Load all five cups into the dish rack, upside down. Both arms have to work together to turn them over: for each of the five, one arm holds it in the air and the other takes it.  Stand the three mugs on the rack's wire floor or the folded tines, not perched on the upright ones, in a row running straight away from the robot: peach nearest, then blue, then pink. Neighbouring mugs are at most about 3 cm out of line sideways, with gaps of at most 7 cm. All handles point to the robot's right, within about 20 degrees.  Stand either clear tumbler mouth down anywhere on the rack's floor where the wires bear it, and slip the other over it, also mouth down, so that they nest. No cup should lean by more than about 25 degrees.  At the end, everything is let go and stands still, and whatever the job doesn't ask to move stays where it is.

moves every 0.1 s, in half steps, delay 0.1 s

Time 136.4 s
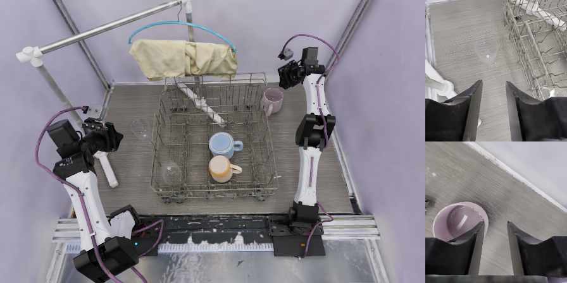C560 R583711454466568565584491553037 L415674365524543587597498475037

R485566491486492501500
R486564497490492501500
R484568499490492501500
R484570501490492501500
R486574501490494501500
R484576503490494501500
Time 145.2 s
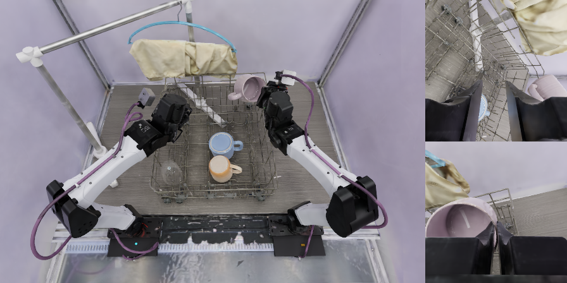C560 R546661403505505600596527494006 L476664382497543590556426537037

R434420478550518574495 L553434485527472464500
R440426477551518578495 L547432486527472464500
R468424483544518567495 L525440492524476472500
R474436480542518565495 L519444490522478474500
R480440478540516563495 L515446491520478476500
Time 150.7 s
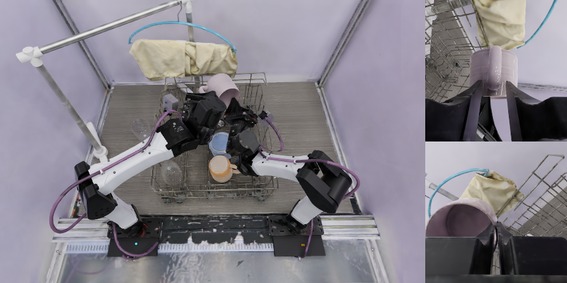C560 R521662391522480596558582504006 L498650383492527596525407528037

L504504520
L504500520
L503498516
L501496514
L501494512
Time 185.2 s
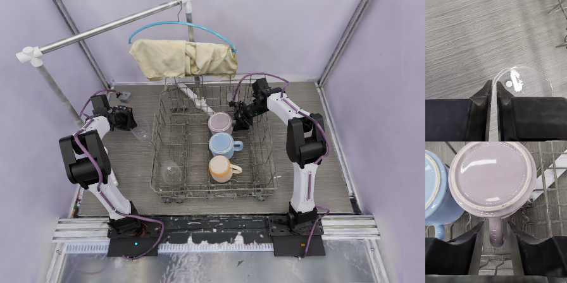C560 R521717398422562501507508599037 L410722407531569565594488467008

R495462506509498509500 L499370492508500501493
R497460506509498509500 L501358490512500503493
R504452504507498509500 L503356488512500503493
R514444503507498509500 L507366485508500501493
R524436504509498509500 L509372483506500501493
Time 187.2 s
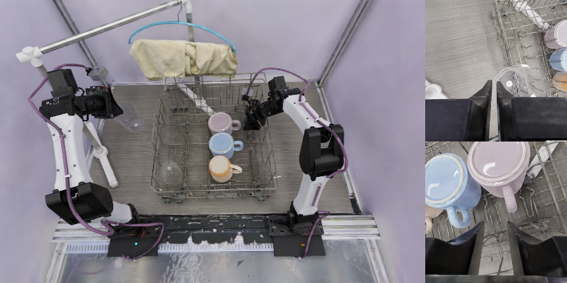C560 R532705390422562512529518594037 L419664381534563570594477474008

R485418513520524528500 L535450441506486479493
R485418515519530531500 L552458445506484471493
R487422513519524529500 L545472460502486474493
R485416515519526533500 L562478477503484466493
R484410521521528536500 L576478499507484459493
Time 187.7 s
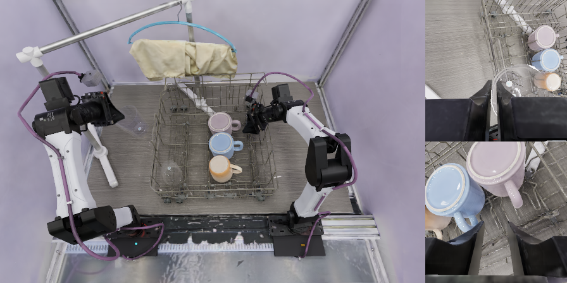C560 R532705388421557524544524587037 L425656371535558574593468480008

R485418517521522532500 L563486509505486463493
R485412517521522536540 L561482527509482461493
R484406521524522540540 L558474543513476459493
R487412517523518534540 L546476542515478465493
R496410522525522534514 L552478550515480463493
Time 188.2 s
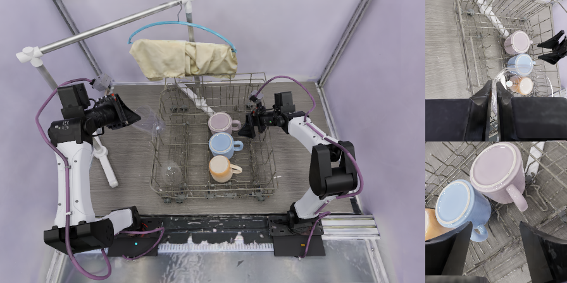C560 R530704387419548533552534579074 L438657370544553573585450485008

R498408522523522534509 L547476562517476460493
R502414520525522532500 L541478563517478464493
R503412514521522534500 L556480563515480461493
R505408510519522538500 L556476565516480456493
R505408508519518536500 L547474562517480460493
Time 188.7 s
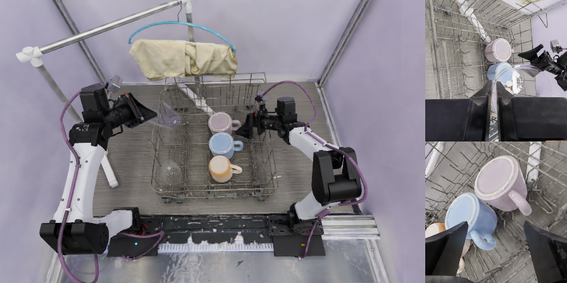C560 R528702386418536543556544570088 L451661376551544575572432491008

R504402504520518540500 L555480560514482455493
R504398500518518545500 L560478563512482451493
R504404498519514536500 L547474554513484459493
R503398492520512540500 L554474550510486455493
R503390488518512545500 L556470547512486449493
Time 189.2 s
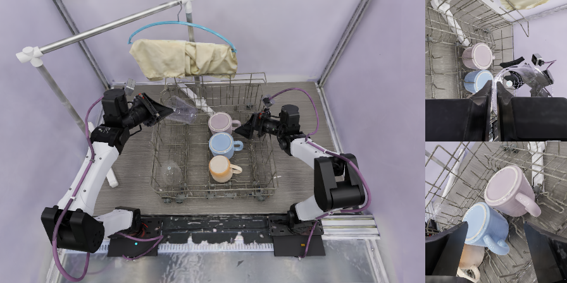C560 R528698385418523552555557561088 L464665382557534575556417495008

R500380474518510551500 L570472540511488441493
R497370466517506555500 L581476533507490437493
R491358461517504555500 L580470525505490435493
R486346455519500557500 L582460521506490435493
R485360463526496542500 L552448520512488447493
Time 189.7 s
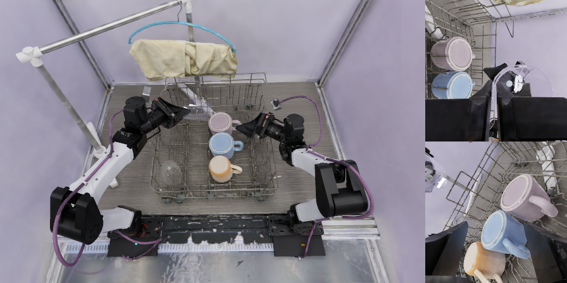C560 R528690382420507559544573551088 L480670385564523573532405502008

R487378469529494532500 L526444520515488461493
R481380462527490530500 L525444512513488459493
R476378452523488534500 L537452505510490455493
R475374446523488534500 L546466500506492455493
R479376444525488532500 L546474494504494457493
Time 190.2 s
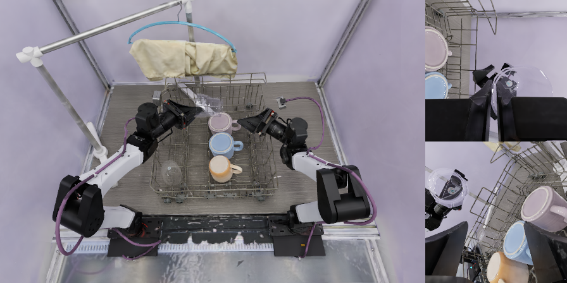C560 R527679380422493562531581549088 L490669384568512572512401504008

R483384447525488530500 L530464497507492459493
R486396449524488526500 L518452498509490461493
R488406453524488522500 L512450499509490463493
R490414453524488518500 L508452499509490467493
R490418455525490516500 L504458502510490471493
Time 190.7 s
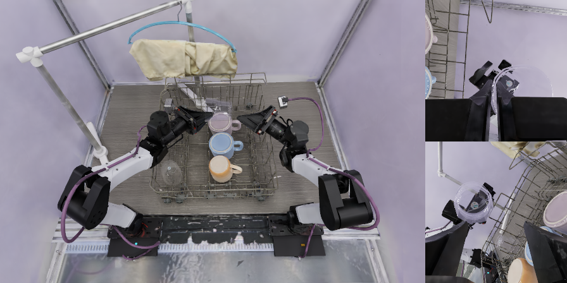C560 R525670377422483561519585548088 L499671381572505570499400509008

R490420453527490516500 L502462502508490475493
R490422453527490514500 L500464500508490475493
R492420453527490514500 L502466498508492475493
R494422452527490514500 L500466498508492475493
R494426454529490512500 L496466502508490479493
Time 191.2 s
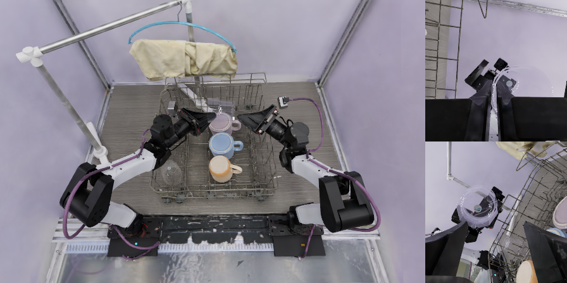C560 R524667376423479560514587547088 L502670380572501569492401511008

R492432457529492508500 L490464505508490481493
R492438458529492506500 L488462505511490483493
R493440460529492506500 L486464505511490485493
R495442460527492506500 L486466505511490485493
R495442460527492506500 L488468505509490487493
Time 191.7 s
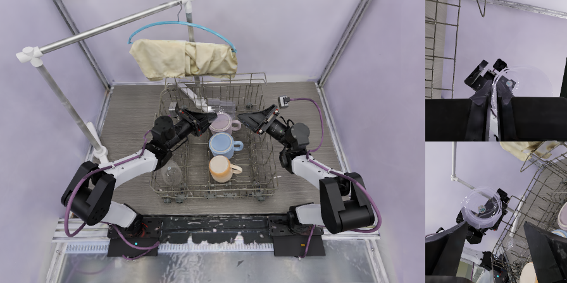C560 R524665375423477560512587548088 L502670380572500569489401511008

R495446464524492504500 L492470503509494489493
R496460472520494502500 L496472500509496491493
R497480484512496501500 L498478498508498495493
R496494494506496499500 L500488498
R498502498 L500496498
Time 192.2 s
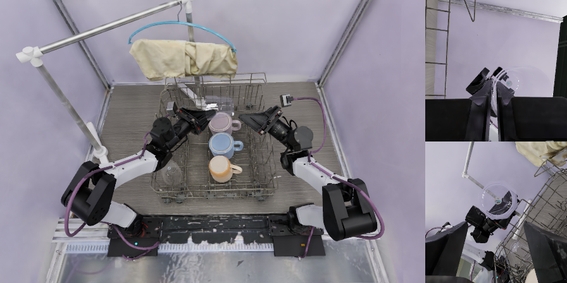C560 R524658370423468555509581558088 L501666381569493572483402507008

R498504502
R498506504
R501508506
R501508506
R501506506
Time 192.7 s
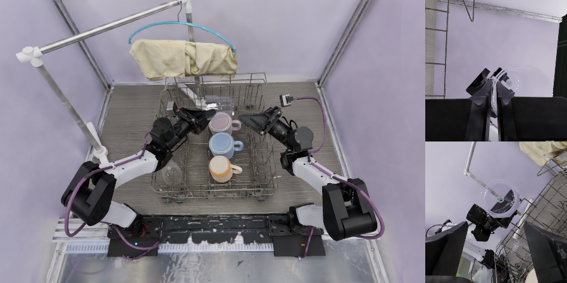C560 R523657369422468553508580560088 L501666381568493573483402506008

R501504506
R500502504
hold
hold
hold
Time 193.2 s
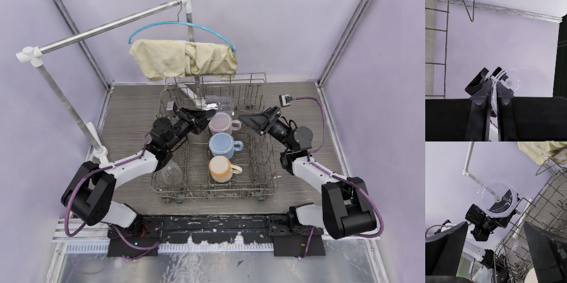C560 R523658370422468554508580559088 L501666381568493573483402506008

R495496506
R487494513
R474486524498500498500
R465480531
R471476531
R474480530
R480486530502506500500
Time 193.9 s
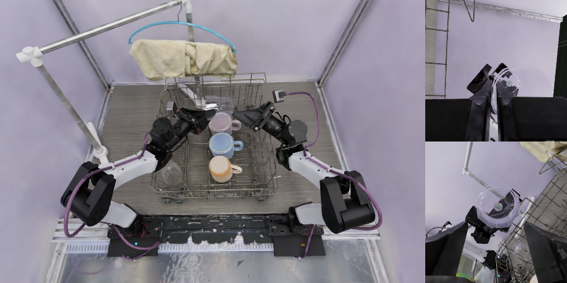C560 R518657372420470552507582558088 L501666381568493573483402506008

R480484528504506500500
R486486521504506500500
R489484517504506500500
R489482517504506500500
R488482519506506499500
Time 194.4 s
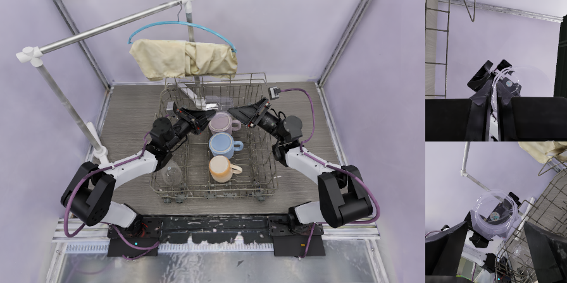C560 R515656375420471552507582557088 L501666381568493573484402506008

R485484517504506500500
R487486517504506500500
R489486515504506500500
R493484515506506499500
R497486510506504499500
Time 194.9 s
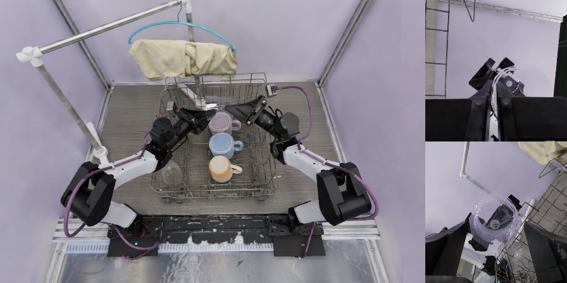C560 R513655377420471552507582556088 L501666381568493573484402506008

R499488508506504499500
R499488508506504499500
R499488506506504499500
R499488506504504502500
R500492504
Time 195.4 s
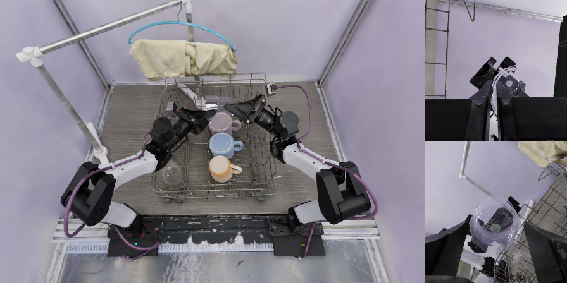C560 R512654378420471553508581558088 L501666381568493573484402506008

R500496502
hold
hold
R500498500500500500460
R500500498500500500460
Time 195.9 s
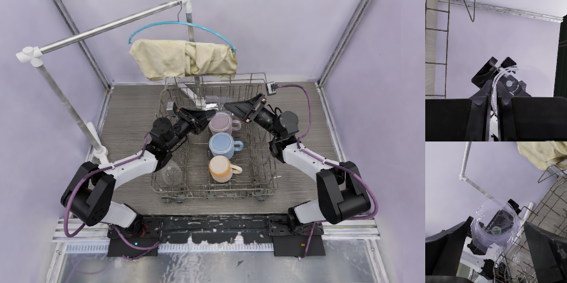C560 R512654379421470554509581558083 L501666381568493573484402506008

R500500498500500500460
R500500498500498500460
R500500498500498500460
R500500498500498500460
hold
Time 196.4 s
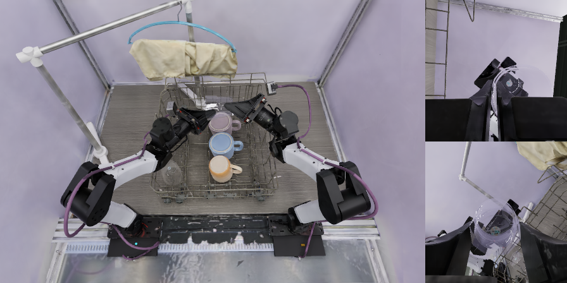C560 R512654379421470554509581558068 L501666381569493572483402506008

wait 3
L500500500500500500521
L500500500500500500521
L500500500500500500519
R502496498
R502494498
R502494500
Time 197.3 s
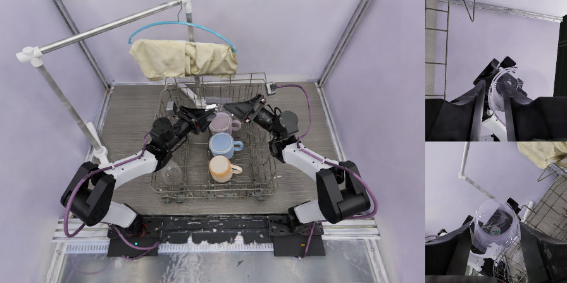C560 R512654378421471553509581558068 L501666381569493572483402506028

R502494500
R502494500
R502494500
R502496500 L488502497
R502496500 L477504494
R500496500 L449506490500500502500
R500496502 L423516489501500508500
L435522492499500508500
R491502507500502496490 L433518496501498514500
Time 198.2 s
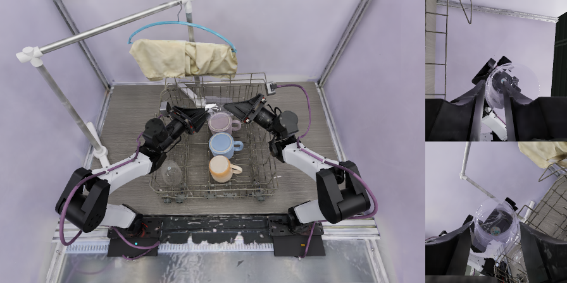C560 R512654378421470553508581558068 L493664380567491574483402503028

R481504512497502494490 L437524495502500522500
R477506516497502492490 L436540497498500528500
R462512521495502488490 L422544501499496534500
R452524528492504483490 L423546495497498538500
R445534533488504479490 L421548491497498540500
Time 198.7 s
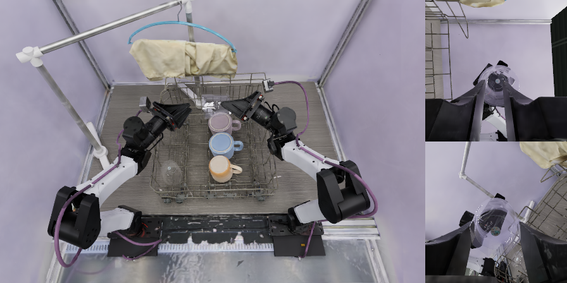C560 R510652379420471552509581558068 L480659381563489577489401494028

R436542532488504475490 L419548487495498541500
R432546532485504471490 L420546481495498541500
R432550530487504471490 L428544480495500539500
R428556522487504465490 L426538482498500542500
R423562519489502461490 L424534484500500546500
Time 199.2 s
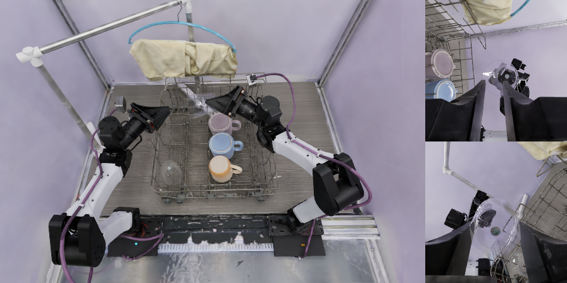C560 R496655383416485552519582554068 L460661379558498582513402488028

R439556513489502467490 L445528489497502536500
R438558505491500465490 L443528489499502540500
R440564499493498460490 L439530489500502542500
R452554498495500468490 L451530492497502534500
R449554488497496464490 L441524489499500536500
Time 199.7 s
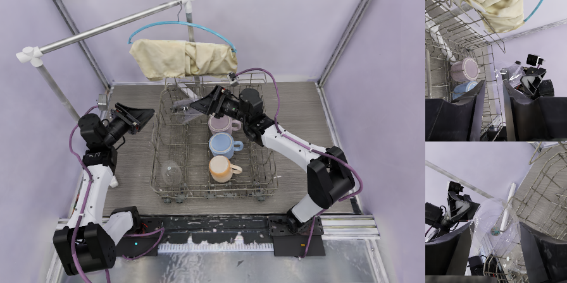C560 R485661384415502552532581550068 L447662378553506584534407485028

R448560484497494462490 L440524483499502540500
R442560479498492456490 L428522478500502548500
R437562469498490454490 L418520477500500552500
R446568460498488452490 L427526472498504552500
R454568458500488452490 L431532468496506551500
